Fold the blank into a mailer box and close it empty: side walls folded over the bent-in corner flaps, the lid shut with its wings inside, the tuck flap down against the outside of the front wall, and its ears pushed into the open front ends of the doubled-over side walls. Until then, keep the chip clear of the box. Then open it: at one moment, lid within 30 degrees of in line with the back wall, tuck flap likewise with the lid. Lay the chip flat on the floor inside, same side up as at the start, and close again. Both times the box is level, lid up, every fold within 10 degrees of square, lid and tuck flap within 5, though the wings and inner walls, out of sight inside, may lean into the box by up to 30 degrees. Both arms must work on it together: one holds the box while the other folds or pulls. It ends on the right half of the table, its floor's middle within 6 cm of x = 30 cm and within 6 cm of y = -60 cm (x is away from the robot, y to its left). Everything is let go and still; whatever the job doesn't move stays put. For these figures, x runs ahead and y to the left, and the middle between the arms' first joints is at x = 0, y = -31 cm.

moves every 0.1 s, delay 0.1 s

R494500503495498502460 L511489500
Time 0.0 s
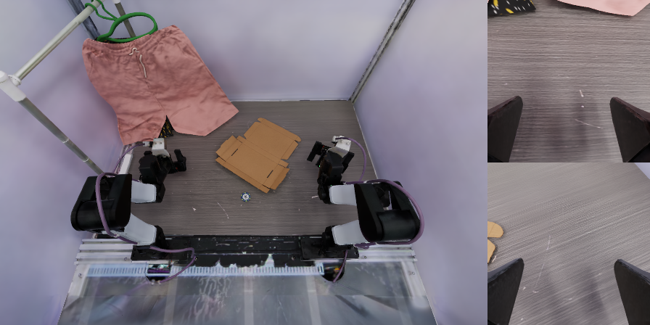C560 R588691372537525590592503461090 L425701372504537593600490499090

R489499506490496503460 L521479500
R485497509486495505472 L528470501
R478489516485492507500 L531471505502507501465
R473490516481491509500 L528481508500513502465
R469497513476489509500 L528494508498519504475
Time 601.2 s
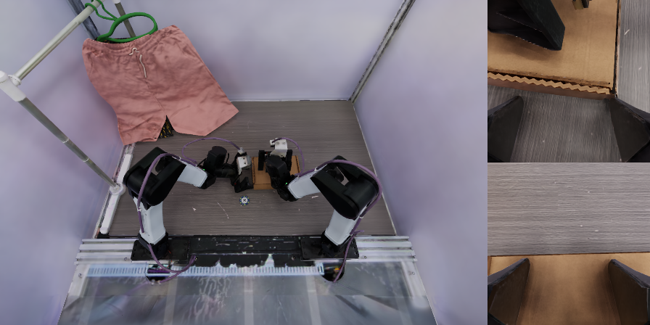C560 R531702373501535594600499500078 L508709351589542516518498402088

R503516492493498496500 L503496494
R503516492492498496500 L503496493
R503516492492498496500 L503495492
R503516492493498496500 L503494492
R503516492493498496500 L503493491
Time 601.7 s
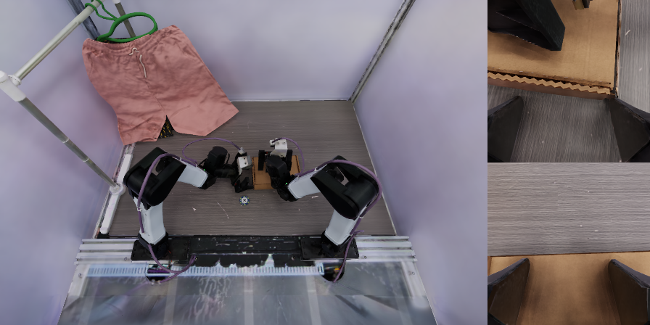C560 R531702373501535594600499500078 L508710351589543517519499402088

R503516492493498496500 L503492490
R503516492492498496500 L503492490
R503516492492498496500 L503492491
R503516492493498496500 L503492491
R503516492493498496500 L503492491
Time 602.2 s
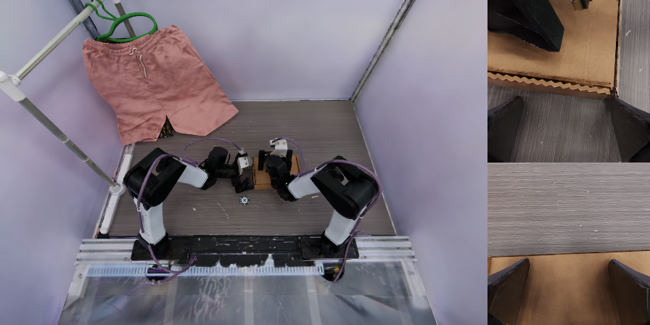C560 R531702373501535594600499499078 L508710350588543517520499402088

R503516492493498496500 L503492492
R503516492492498496500 L502494496
R503516492492497496500 L499497501
R502516492492497496500 L496501504
R503516492493497496500 L495502504
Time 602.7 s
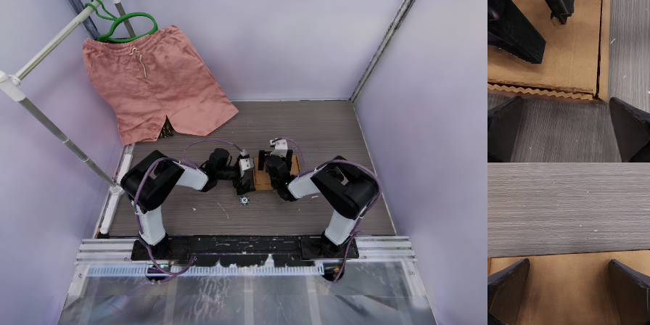C560 R531702373501535594600499499078 L510707347589542516518499402088

R502516492493497496500 L496502503
R502516492493497496500 L498501502
R502516492493498496500 L498501503
R502516492493498496500 L498501503
R502516492493498496500 L499501502
R503516492493497496500
R503516492493497496500
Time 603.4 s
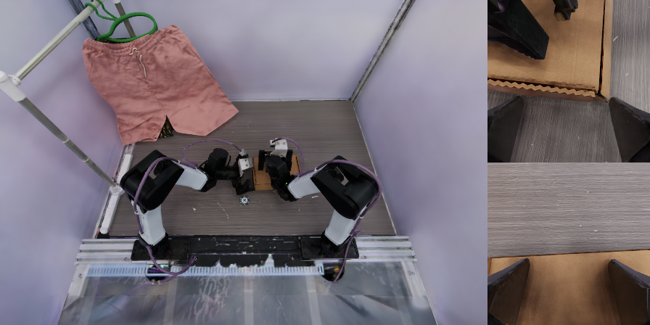C560 R531702373501535594600499499078 L509707348589542517519499402088

R503516492493498496500
R502516492493497496500 L498501499
R502516492493497496500 L497501499
R502516493492497496500 L495501499
R502516495492497496500 L493501499
R503516496492497496500 L494500499
R503516498493497496500 L497499499
R502515499493497496500 L499497498
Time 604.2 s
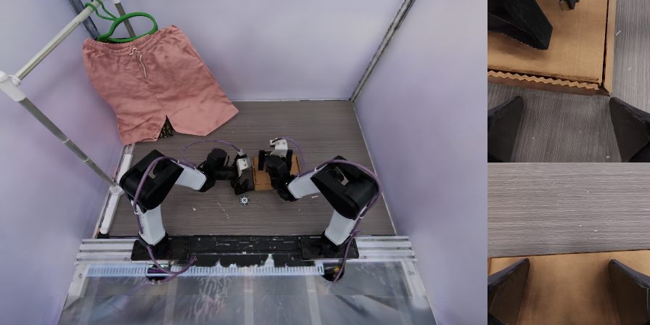C560 R531702373501535594600499499078 L507708348589543517520498402088

R501515500492497496500 L500497498
R502515501493497496500 L500497498
R502515503493497496500 L500497498
R502515502493497496500 L500497498
R502515501493497496500 L500497499
R502515499493497496500
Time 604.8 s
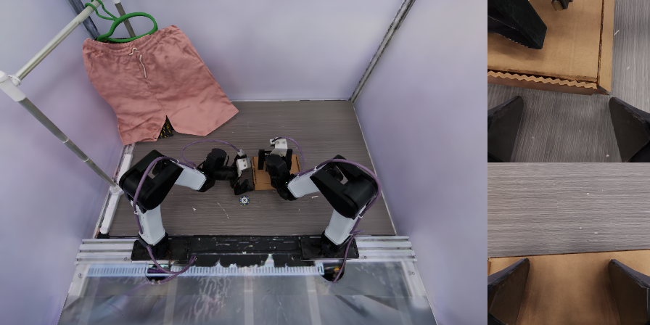C560 R531702374501535594600499499078 L508708348589542516518499402088

R502515499493497496500
R502515499493497496500
R502515499493497496500
R502515499493497496500
R502515499493497496500
R502515499493497496500
R502515499493497496500
R502515499493497496500
R502515499493497496500 L499503501
R502515499493497496500 L499504503499500501500
R502515499493497496500 L500504505
R502515499493497496500 L500505506
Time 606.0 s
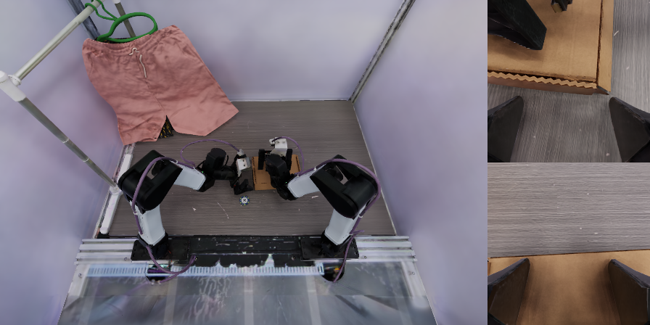C560 R531702374501535594600499499078 L507708348589542516519499402088

R502515499493497496500 L502505508
R502515499493497496500 L503505510
R502515499493497496500 L504504509
R502515499493497496500 L504506507499500501500
R502515499493497496500 L506506504
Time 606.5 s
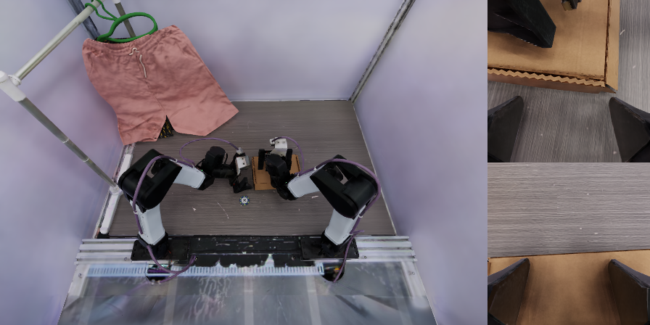C560 R531702374501535594600499499078 L506707350589542517519499402088

R502515499493497496500 L508506504
R502515498493497496500 L508506504
R503515497493497496500 L508507504
R503515496493497496500 L507507504
R503515495493497496500 L507507503
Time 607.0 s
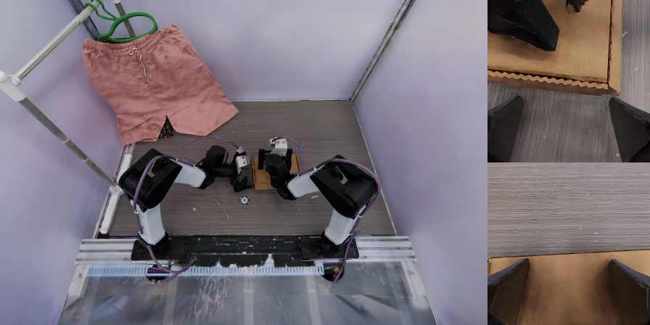C560 R531702374501535594600499499078 L507707351589542517519499402088

R503515494493497496500 L507506503
R503515494493497496500 L506507502
R503515492493497496500 L507507501
R502515491493497496500 L507506500
R502515490493497496500 L507506499
R503516489493498496500 L507506498
R503516488493498496500 L508506497
R503516487493498496500 L507506497
R503516487493498496500 L507506496
R503516487492497496500 L506505496
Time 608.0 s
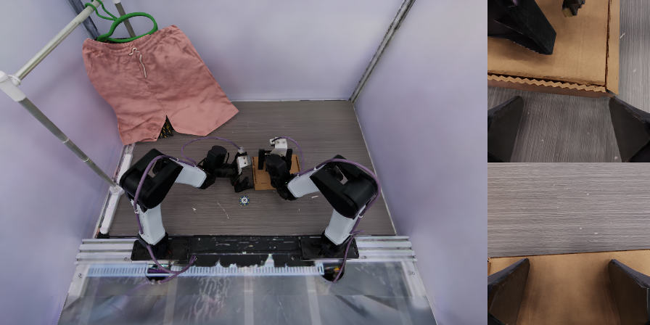C560 R531702374501535594600499499078 L508707350589542516518500402088

R503516488492497496500 L506505496
R503516488492497496500 L505505495
R503516488492497496500 L504504496
R503516488492497496500 L504503496
R503516489492497496500 L504503495
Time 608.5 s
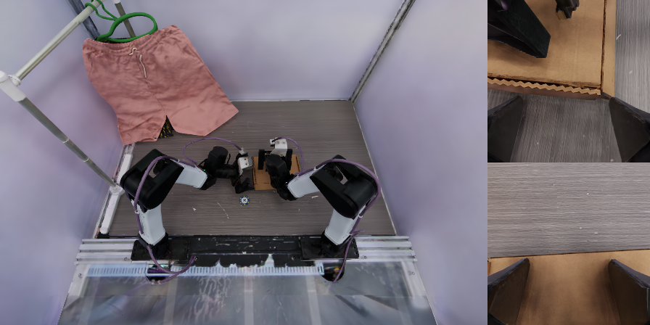C560 R531702374501535594600499499078 L509707349589543515517499402088

R503516490492497496500 L504502495
R503516489492497496500 L504501496
R503516489492497496500 L504500498
R503516490492497496500 L503499499
R503516490492497496500 L504499499
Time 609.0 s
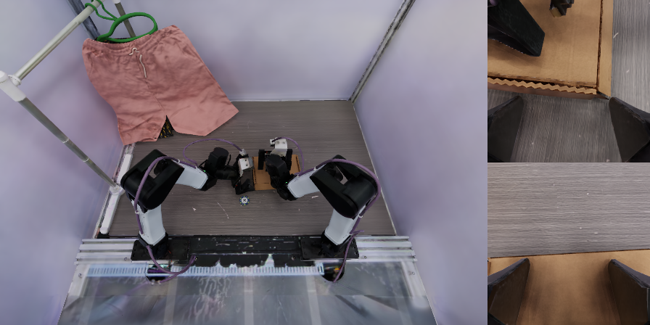C560 R531702374501535594600499499078 L509708348589543515517498402088

R503516489492497496500 L503499499
R503516489492497496500 L503499499
R503516490492497496500 L502498500
R503516490492497496500 L501498502
R503516489492497496500 L501498502
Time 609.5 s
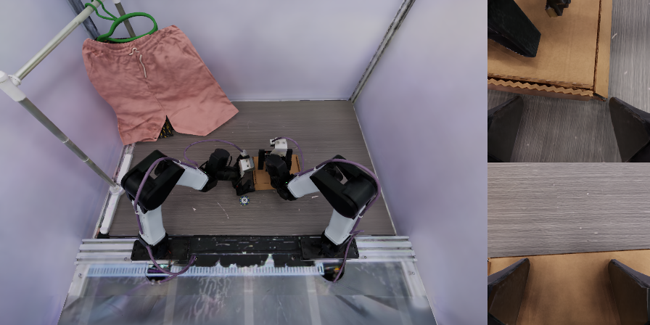C560 R531702374501535594600499499078 L509708347588544516519498402088

R502516489492497496500 L501499501
R503516489492497496500
R503516490492497496500
R503516489492497496500
R503516489492497496500
R503516490492497496500 L498500499
R502516489492497496500 L495500498500501500500
R503516491492497496500 L493500499
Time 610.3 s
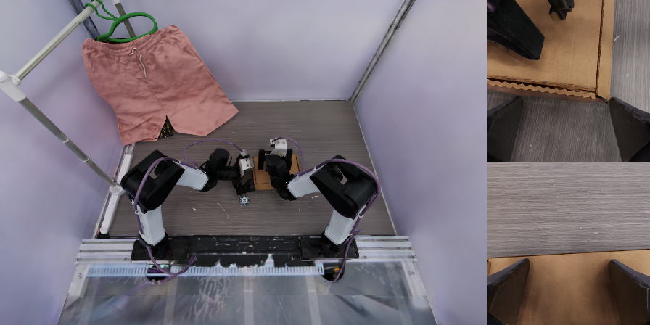C560 R531702374501535594600499499078 L510708348588543517519499402088

R503516493492497496500 L491500499
R503516494492497496500 L493499501
R503516496492497496500 L495500500
R503516497492497496500 L496500501
R503516499492497496500 L496500502
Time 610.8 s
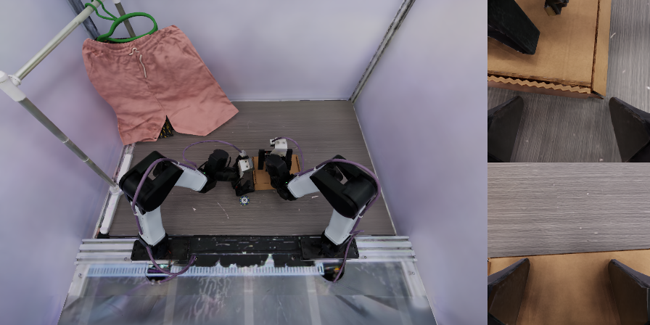C560 R531702374501535594600499499078 L509708347588544517519498402088

R502516500492496496500 L496500502
R502516501492496496500 L496500502
R502516503492496496500 L496500501
R503516503492497496500 L498500499
R503516502492497496500 L500500498
R503516501492497496500 L500501498
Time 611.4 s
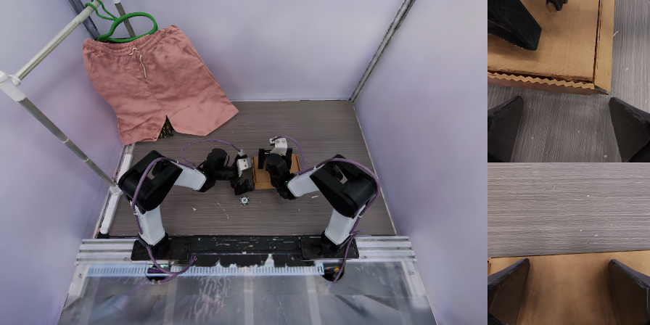C560 R531702375501535594600499499078 L508708347589543516518499402088

R503516500492497496500
R503517499492497497500
R503516499492498497500
R503516499493498496500
R503516499493498496500
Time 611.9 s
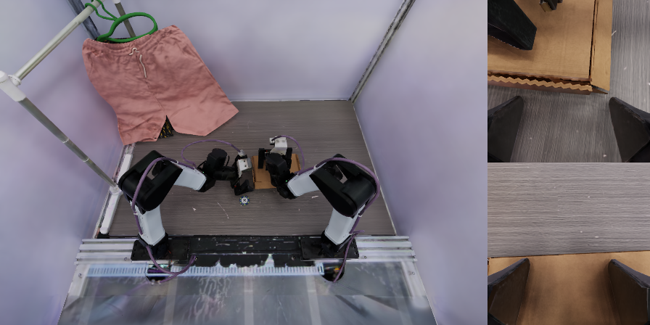C560 R531702375501535594600499500078 L508708347589543516518499402088

R503516499493498496500
R503516499493498496500
R503516499493498496500
R503511496491498495500
R502505492489498494500
R502495493489498494500 L500501499
R502485494490498494500 L499502498499500501500
R502474499494498496500 L496496499
